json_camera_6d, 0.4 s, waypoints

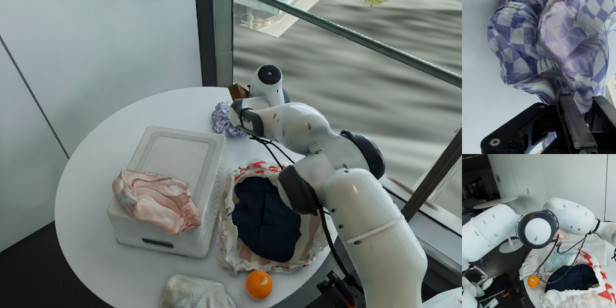R 94 -179 1317, -5 16 99, -31 -94 14, 17. Camera 969, 0 -65 -76
{"arm": {"position": [0.094, -0.179, 1.317], "rotation": [-0.950, 0.295, -0.100, -0.307, -0.942, 0.139], "gripper": 0.017}}

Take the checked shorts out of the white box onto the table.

{"arm": {"position": [0.111, -0.160, 1.331], "rotation": [-0.957, 0.272, -0.105, -0.289, -0.936, 0.203], "gripper": 0.000}}
